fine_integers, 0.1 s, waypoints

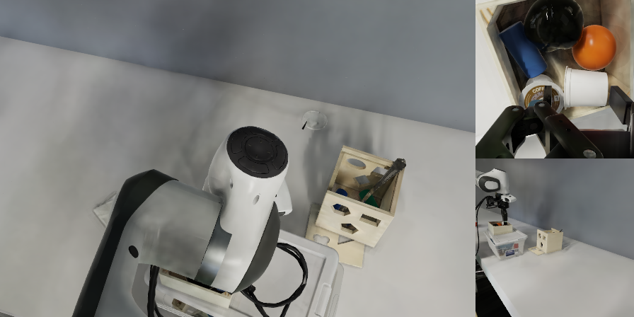R 414 129 188, 9 23 -97, 25 94 25, 62. Camera 146 -2 869, 53 16 -83, 28 -96 -1
41406,12944,18813,3985,30377,3766,6228

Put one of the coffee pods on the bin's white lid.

41463,13630,18616,3749,30418,3898,6239
